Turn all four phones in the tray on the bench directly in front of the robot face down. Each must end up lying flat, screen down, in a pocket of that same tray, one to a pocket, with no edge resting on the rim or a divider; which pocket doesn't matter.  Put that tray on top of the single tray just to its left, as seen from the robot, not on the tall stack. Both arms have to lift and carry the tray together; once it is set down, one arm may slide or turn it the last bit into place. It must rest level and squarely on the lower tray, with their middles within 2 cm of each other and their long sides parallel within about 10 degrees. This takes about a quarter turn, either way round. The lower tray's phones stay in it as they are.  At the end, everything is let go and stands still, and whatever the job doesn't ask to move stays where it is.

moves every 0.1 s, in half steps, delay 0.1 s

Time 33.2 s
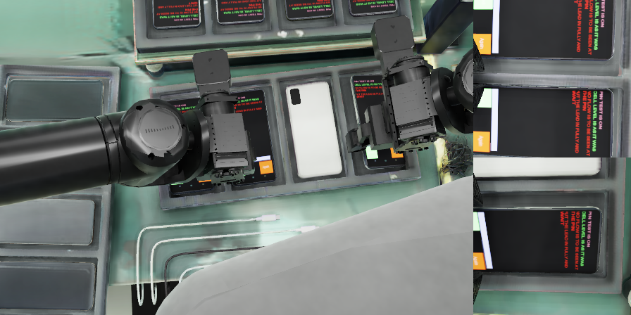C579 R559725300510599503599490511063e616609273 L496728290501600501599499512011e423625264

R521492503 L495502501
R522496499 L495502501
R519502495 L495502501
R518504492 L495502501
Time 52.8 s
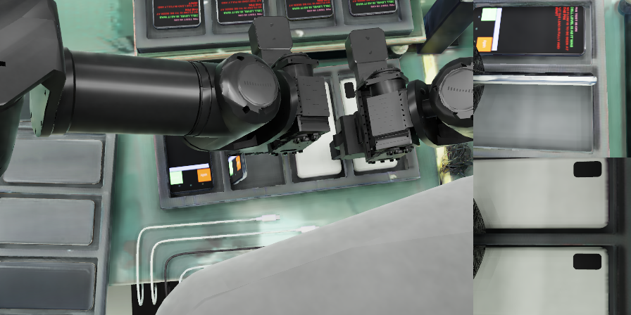C579 R545728297499600502599500511011e613616272 L501718296474597499596526510009e446611281

L497500505
L497500505
L498500503
L498500503
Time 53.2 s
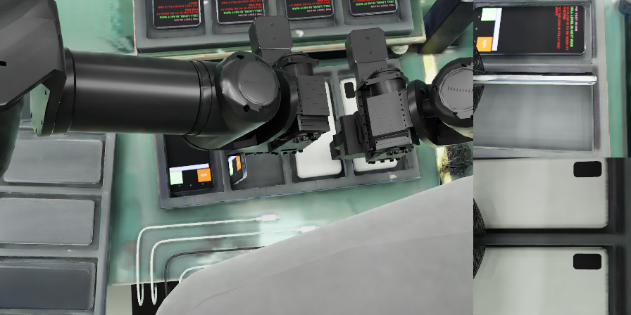C579 R545728297499600502599500511011e613616272 L501718296474597498596526510009e445611281

L498500503
L498500503
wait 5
L504494500502498492493
L511488497502498485493
L527486497502500473493
L542484499504502465493
L542488499503502463493
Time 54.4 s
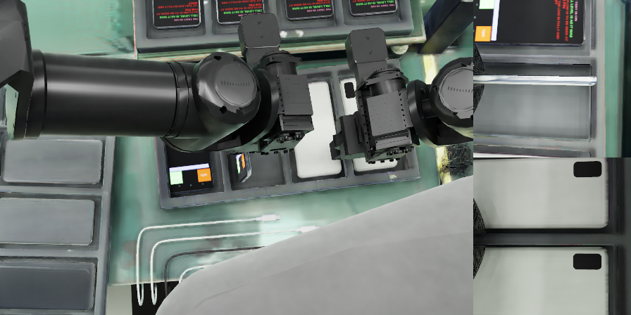C579 R545728297499600502599500511011e613616272 L505717297491600501599509511009e438610279

L543492498503502460493
L537496496502500464493
L533498496501500470493
L526500495502502478493
